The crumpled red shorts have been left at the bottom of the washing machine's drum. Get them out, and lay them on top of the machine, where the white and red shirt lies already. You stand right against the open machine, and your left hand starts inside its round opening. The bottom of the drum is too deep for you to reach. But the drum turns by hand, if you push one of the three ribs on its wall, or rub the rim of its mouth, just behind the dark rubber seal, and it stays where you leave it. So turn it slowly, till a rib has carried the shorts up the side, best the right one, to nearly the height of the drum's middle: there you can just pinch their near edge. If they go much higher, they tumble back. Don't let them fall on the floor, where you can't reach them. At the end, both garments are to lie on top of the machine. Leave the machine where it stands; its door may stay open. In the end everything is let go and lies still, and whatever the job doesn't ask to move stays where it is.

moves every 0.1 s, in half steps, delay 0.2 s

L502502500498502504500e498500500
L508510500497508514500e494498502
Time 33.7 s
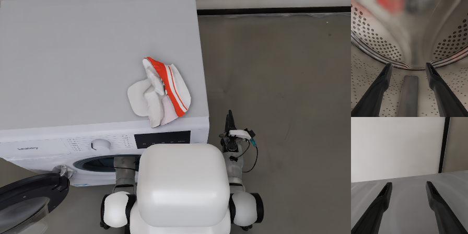C570 R559778357507510599493599491042e552760274 L458778357506508599501400508041e460759275

L516522499494516528500e488498505
L520532497490522543500e482496509
L522540493489530555500e476494509
L517550487489534565500e473492511
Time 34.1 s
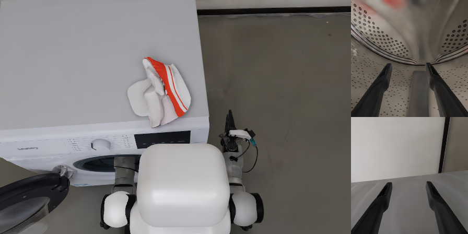C570 R559778357507510599493599491042e552760274 L461783356514515598522403512041e458759275

L507560480488538571500e471492512
L495566472486542575500e471490512
L482570467484544577500e469488512
L470570462484544575500e469488512
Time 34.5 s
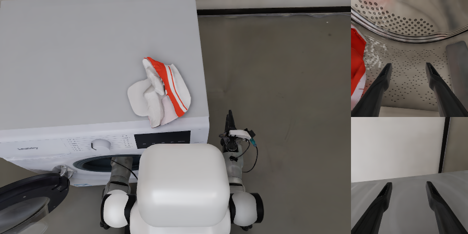C570 R559778357507510599493599491042e552760274 L463795352528535589569428507041e452757277

L456564458484544571500e470486510
L448556457484542567500e472488507
L444546459485536559500e476488505
L446536465486530547500e480490505
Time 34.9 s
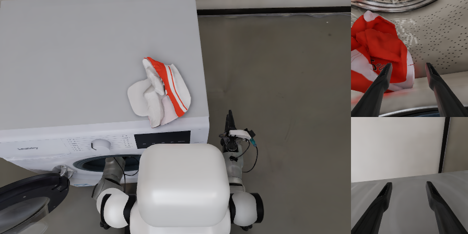C570 R559778357507510599493599491042e552760274 L455809343529561574595473485041e446755279

L455524474490522535500e486492505
L471512486493512520500e490494503
L490504495498506508500e496498502
hold
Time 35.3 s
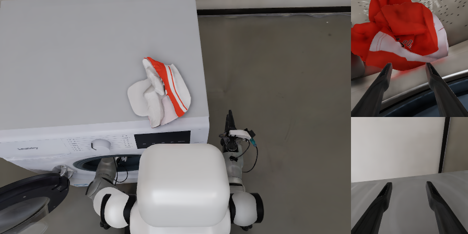C570 R559778357507510599493599491042e552760274 L447814338523574564595496471041e443753280

hold
hold
hold
L510504501500496504464
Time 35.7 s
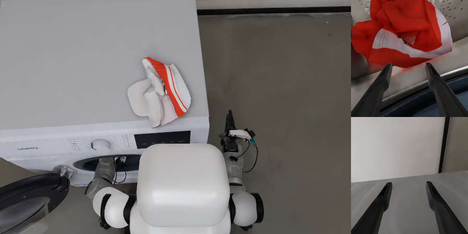C570 R559778357507510599493599491042e552760274 L447814337522574564595497470041e443753280

L520506501500492508464
L528508497498492506478
L524508495498494506500
L520508497498494506500
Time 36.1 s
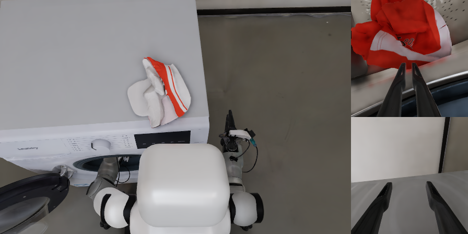C570 R559778357507510599493599491041e552760274 L450815338516575565597501474002e445754279

L520508497498494506505
L518506497500496504505
L516506497500496504500
L514506497500496504500
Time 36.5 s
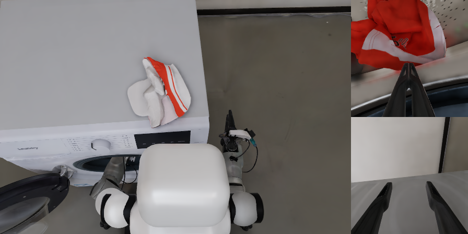C570 R559778357507510599493599491041e552760274 L454816338511575565597505478002e447755278

L510504497
L502506494
L499508490
L501508490
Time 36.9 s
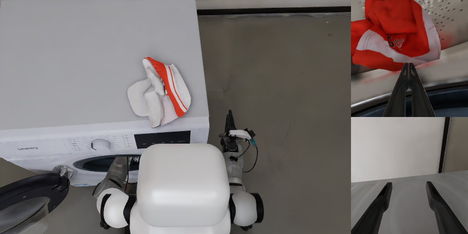C570 R559778357507510599493599491041e552760274 L455817338509575566598507479002e448756278

L502508492
L502506492
L502506492
L502506492
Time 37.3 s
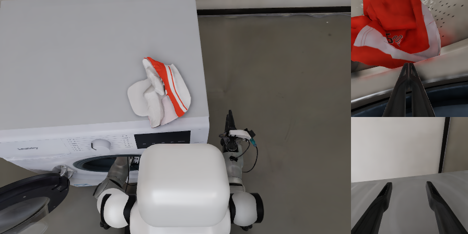C570 R559778357507510599493599491041e552760274 L456818336509575565598507479002e449756278

L500506492
L500506494
L500506494
L502506494
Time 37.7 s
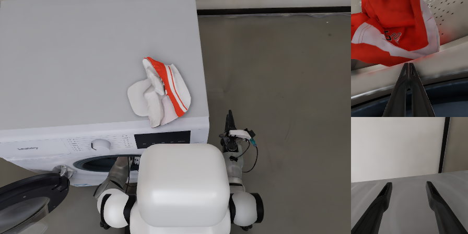C570 R559778357507510599493599491041e552760274 L456819335508575565598507480002e449756278

L502506492
L502504494
L502504494
L502506492
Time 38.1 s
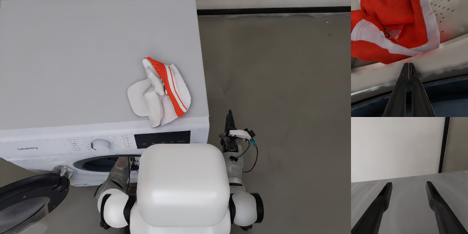C570 R559778357507510599493599491041e552760274 L456820334508575566598507480002e450756277

L501508490
L501508490
L501508490
L501508490
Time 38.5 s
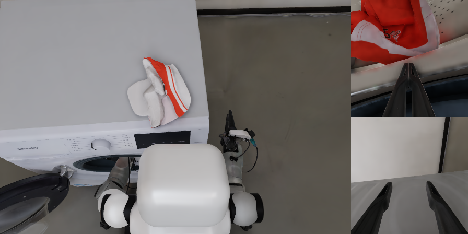C570 R559778357507510599493599491041e552760274 L456820334509574567598507480001e450757277

L501508490
L501506490494500500505
L501506490494500500505
L501508490496500500505
L499508490498500500505
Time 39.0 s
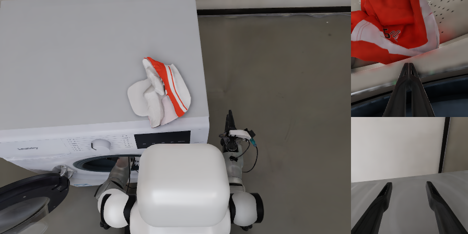C570 R559778357507510599493599491041e552760274 L456820334509575566598507480001e450757277

L503508490496500498505
L505510488496500496505
L513508487496500492505
L521506489495500488505
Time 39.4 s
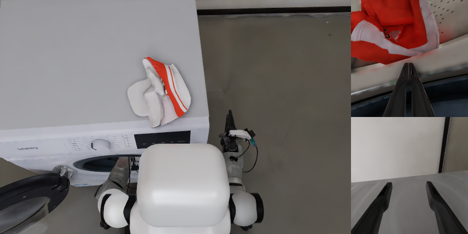C570 R559778357507510599493599491041e552760274 L456820334509574567598506480001e450757277

L529504488497502482505
L533502488497502478505
L533500488497502478505
L533500488497502478505
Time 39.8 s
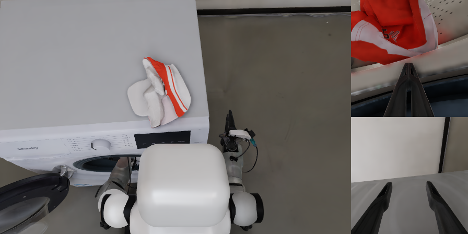C570 R559778357507510599493599491041e552760274 L461819335517572567598495480000e451757277

L531500488497502478505
L531498488497502480505
L533496488497502480505
L533496488497502478505
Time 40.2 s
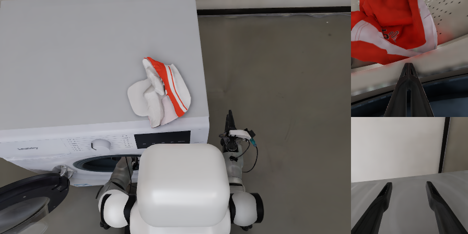C570 R559778357507510599493599491041e552760274 L466817335528568568596481480000e451757276

L531496488495502478505
L531494488495502478505
L533492488497504478505
L533492488497504478505
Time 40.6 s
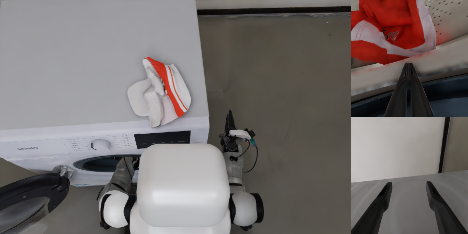C570 R559778357507510599493599491041e552760274 L471814335538562569592467480000e451758275

L531492488497502478505
L531490488497504478505
L531488488497504478505
L531488488497504480505
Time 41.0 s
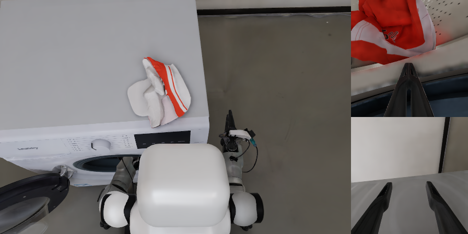C570 R559778357507510599493599491041e552760274 L476810335547555569586453479000e452758274

L529486488497504480505
L531486488497504478505
L529484488499504478505
L529484488499506478505
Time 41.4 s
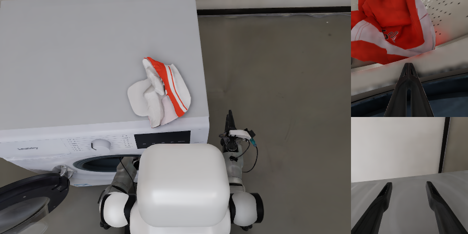C570 R559778357507510599493599491041e552760274 L480806335554547570578441479000e452758273

L529482488499506478505
L527482489497504480505
L525480489497504478505
L525480489499506478505
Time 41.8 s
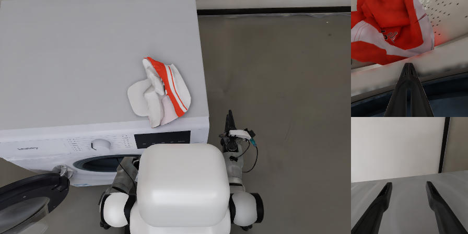C570 R559778357507510599493599491041e552760274 L483802336560537570569431478000e452759272

L525480489499506478505
L523480489499506480505
L523476489499506478505
L521476489499506478505
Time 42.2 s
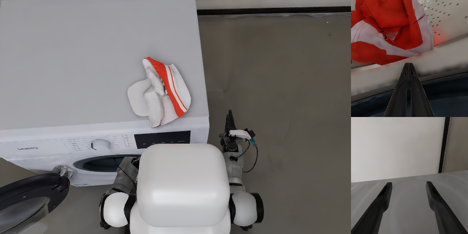C570 R559778357507510599493599491041e552760274 L486796336566527570557421477000e453759270

L521476489499506480505
L519478489499506480505
L517476489501506478505
L517474489501506478505
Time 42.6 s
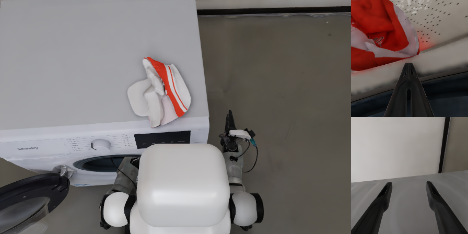C570 R559778357507510599493599491041e552760274 L488791336569516570544414476000e453759269

L517476489499506480505
L515478489499506482505
L513484489499506486505
L513486489501506490505
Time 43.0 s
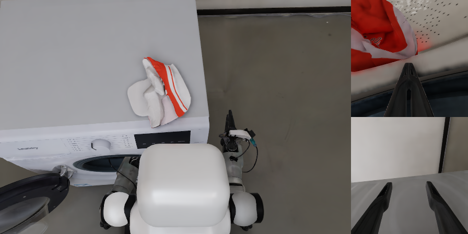C570 R559778357507510599493599491041e552760274 L489785336571506570531408476000e453759268

L513494489500506496505
L513500489500506498505e492498500
L511504489500506500505e492498500
L511504489500506502505
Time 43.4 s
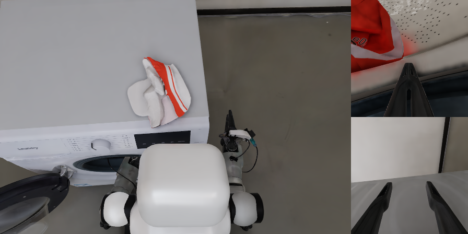C570 R559778357507510599493599491041e552760274 L489783336571501571527407475000e452759268

L513504489498506500505
L513504489498506500505
L511504489498506500505
L511504489498506500505
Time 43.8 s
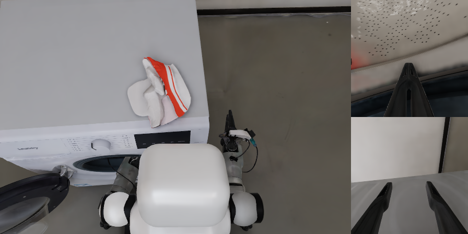C570 R559778357507510599493599491041e552760274 L489783336571501571527407475000e452759268

L513504489498506500505
L513500489498506498505
L515498489500506496505
L515490489500508492505
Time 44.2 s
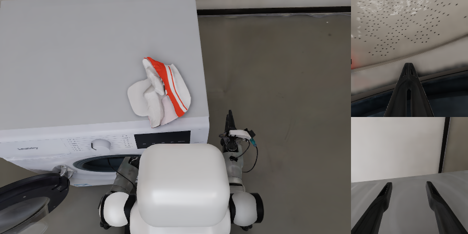C570 R559778357507510599493599491041e552760274 L489783336571502571527407475000e452759268

L515484489501508488505
L513478489503508486505
L513476489501506482505
L513472489501506482505
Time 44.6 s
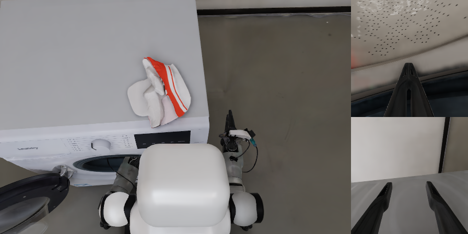C570 R559778357507510599493599491041e552760274 L489780335571496571520405475000e451759268

L511472489503508482505
L511472489503508482505
L509472489503508482505
L509474489503508482505
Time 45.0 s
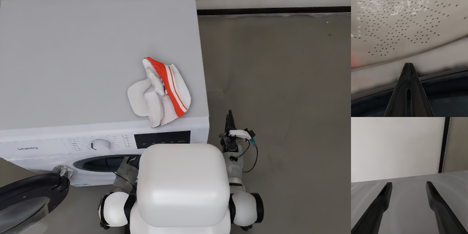C570 R559778357507510599493599491041e552760274 L488775335569486571507404474000e451759267

L507476490503506484505
L509482489503506488505
L509484489504508492505
L511492489502508496505
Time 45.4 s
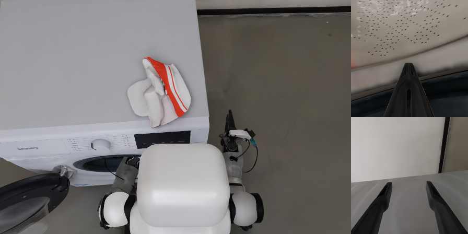C570 R559778357507510599493599491041e552760274 L488771335567477571496404473000e451759266

L513496489502506500505
L513498489502506500505
L513498489502506500505
L513498489502506500505
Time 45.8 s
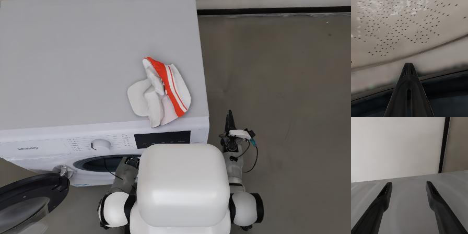C570 R559778357507510599493599491041e552760274 L487770335567477570495404473000e451759266

L513498489502508500505
L513498489502508500505
L513498489502506500505
L506500498502506500505
L498502508502508500505
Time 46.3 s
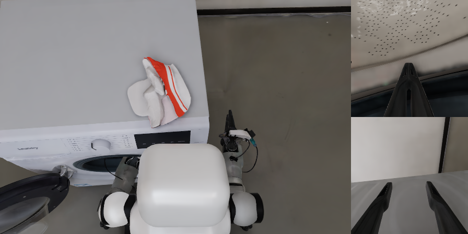C570 R559778357507510599493599491041e552760274 L487770335567476570494404473000e451759267

L491506515502506500505
L483504519500500500505
L489514513497500512505
L494524506493502522505
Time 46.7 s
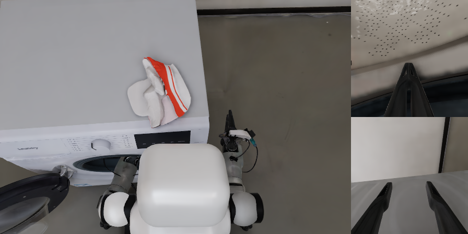C570 R559778357507510599493599491041e552760274 L486771337569475568493404473000e450758269

L494528504491502523505
L494528502493502522540e502500502
L494526502493502520540e504500502
L496524502493502516527
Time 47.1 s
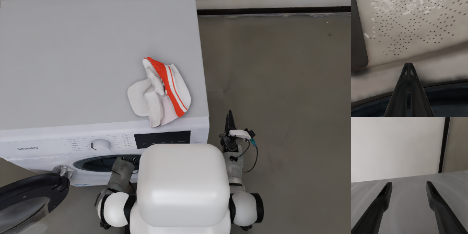C570 R559778357507510599493599491041e552760274 L485776338573490567509403477014e449758271

L496520502495502516508
L496518502495502516500
L496516502495502514500
L498514502497502512500
